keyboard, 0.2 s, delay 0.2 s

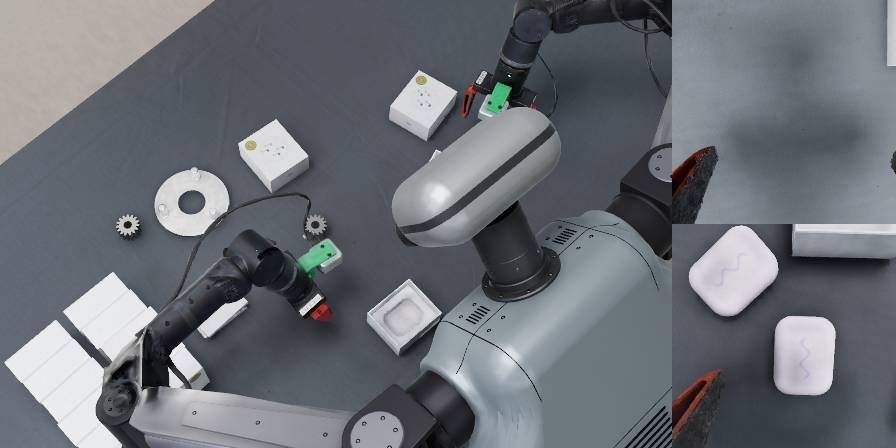R 288 1321 831, -16 94 -30, -89 0 46, 91. L -44 1329 496, 32 94 10, 59 -11 -80, 91. Camera 1390, 0 90 43, 100 0 0

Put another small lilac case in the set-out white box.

L> a47 r3 s1 i3 q2 l1
